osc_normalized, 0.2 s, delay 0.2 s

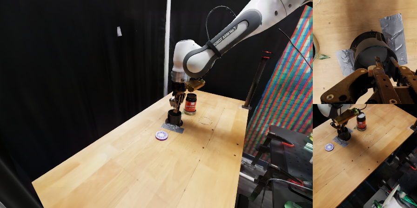R 654 119 96, 1 4 -100, 2 100 4, 18. Camera 363 662 460, 55 -69 -48, -78 -63 1

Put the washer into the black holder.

[0.001, 0.000, -0.067, 0.001, -0.004, 0.000, 1.00]
